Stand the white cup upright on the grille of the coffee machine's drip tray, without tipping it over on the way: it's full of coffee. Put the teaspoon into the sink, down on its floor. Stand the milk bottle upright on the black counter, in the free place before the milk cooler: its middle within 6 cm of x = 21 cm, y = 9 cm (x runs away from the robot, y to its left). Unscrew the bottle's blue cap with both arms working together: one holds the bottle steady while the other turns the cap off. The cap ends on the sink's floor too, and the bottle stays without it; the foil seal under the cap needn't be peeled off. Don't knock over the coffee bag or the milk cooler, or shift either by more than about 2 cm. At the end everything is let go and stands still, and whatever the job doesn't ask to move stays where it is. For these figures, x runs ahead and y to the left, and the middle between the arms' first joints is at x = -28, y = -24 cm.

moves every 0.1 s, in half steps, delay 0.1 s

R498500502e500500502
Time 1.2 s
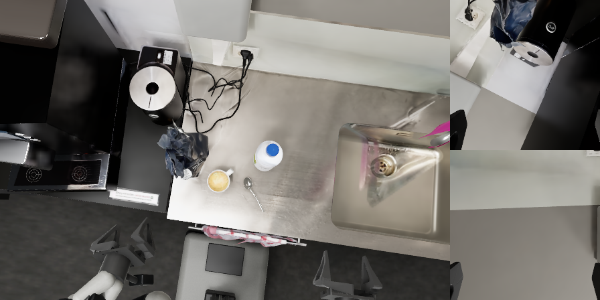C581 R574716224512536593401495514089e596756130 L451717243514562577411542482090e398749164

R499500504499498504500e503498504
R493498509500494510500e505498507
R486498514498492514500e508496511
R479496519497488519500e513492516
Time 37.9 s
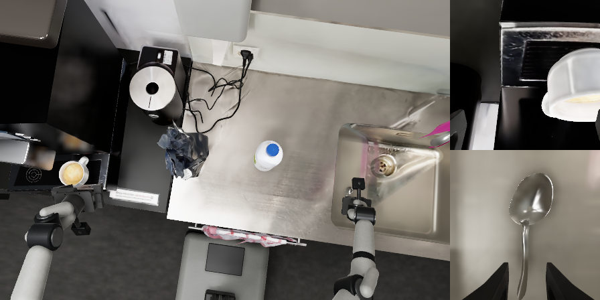C581 R630856255509598520599492492025e591750192 L403773269500584555400502497090e403692168

R503430495 L561508489516510500500
R506426499 L561506491516510502500
R506426497 L563506488516510502500
R504426499 L565506488514510500500
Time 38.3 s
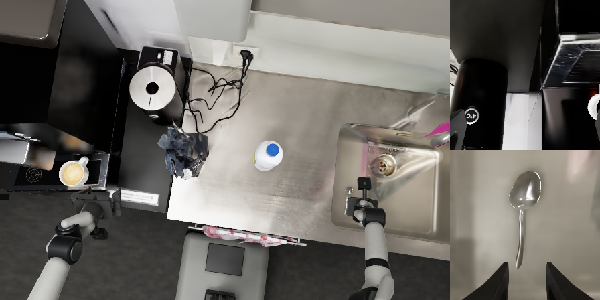C581 R630842254510598520599492491025e598741186 L416775266505578563400503504090e404692163

R498426502498498500536 L563506488514510500500
R494428503498496500536 L565506488516510500500
R491430505500496500522 L565508488516510500500
R482436513498494500505 L563508488516510500500
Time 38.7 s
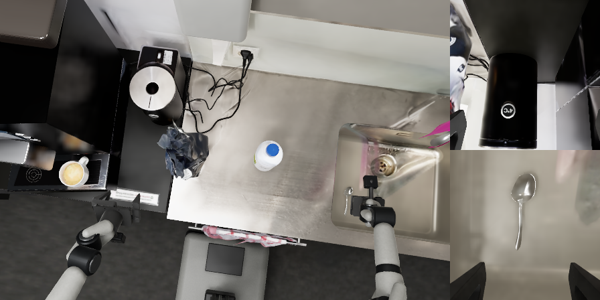C581 R630828255509598520599492493059e601732183 L430777263510571569401503512090e404692160

R474442518496490501500 L565508488516510500500
R458446527498486500500 L569512485514510498500
R450448530498486502500 L569512485514510498500
R450448530496486501500 L573512487514512498500
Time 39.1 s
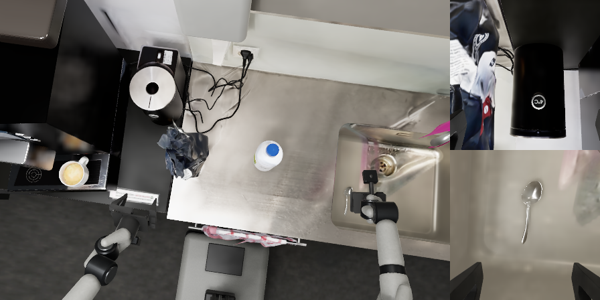C581 R625816258509598518600491499061e601726183 L443779260515563576402501519090e404694161

R450448532496484501500 L575512486514512498500
R441450537496482503500 L575512486514512498500
R441450535496484503500 L574512484514512498500
R444450533496484503500 L575512488514512498500
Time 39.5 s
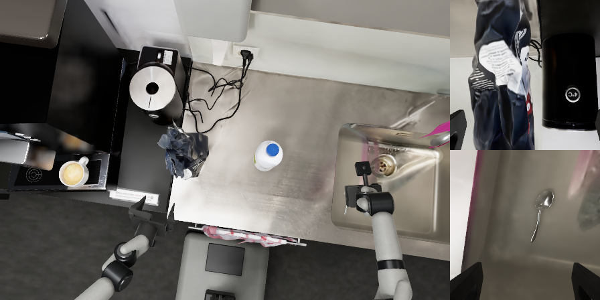C581 R618806264508598516599491507061e599722185 L457781257522556580403500526090e403696166

R444450533496482503500 L576512492512510496500
R444450533496482503500 L577510502509510495500
R442448533496484503500 L580508508509510495500
R442448533496484503500 L577508516510510496500
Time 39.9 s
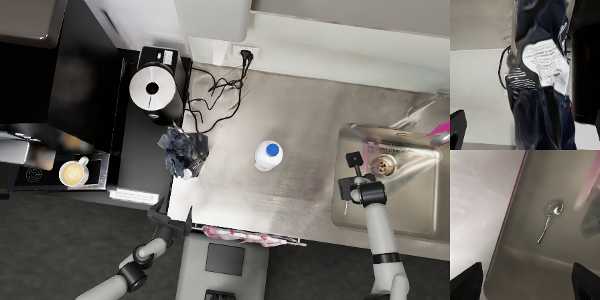C581 R609795269506599515598492518061e596718189 L471784257528549583405499532090e403701176

R444448533496484503500 L574510519510508496500e521524582
R448448530496484501500e466460528 L572508521511506494500e529522585
R450448530496486501500e462456528 L579500524511510494500
R447442537498486500500 L581498526511510494500
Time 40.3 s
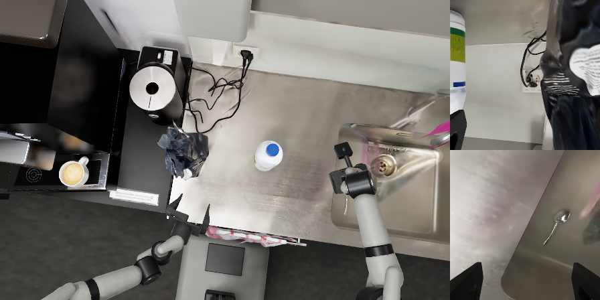C581 R600786274504599512596493528061e591712194 L485786259533544584407499537090e406707191

R445440539500484502500 L572506523509508495500
R446446531496484501500 L573510517507508495500
R450450528496486501500 L576506519509506495500
R446448531496486501500 L578506518509508495500e546532564
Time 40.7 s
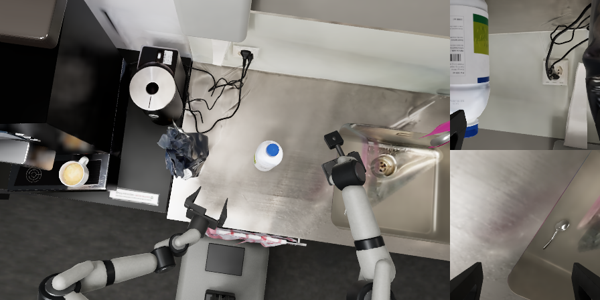C581 R592775281503599511593493537061e583705199 L499787264538538584409499541090e411714203

R444446531496484501500e439460524 L578508518509508495500e552530559
R444446533496484501500e437462522 L574504521511508494500
R443442535498484502500 L574504519509508495500
R440446532498482500500 L568504518509506495500
